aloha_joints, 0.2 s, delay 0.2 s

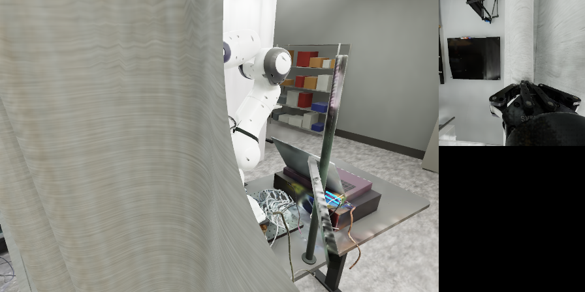R joints 9 -43 -7 -147 8 183 -13, 523 0 684, 97 8 -22, -8 100 -1, 6. Camera 404 704 728, -42 -83 -38, -89 45 0
[0.161, -0.758, -0.120, -2.568, 0.146, 3.186, -0.233, 0.06]

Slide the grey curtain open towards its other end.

[0.028, -0.796, 0.117, -2.600, 0.184, 3.188, -0.087, 0.00]
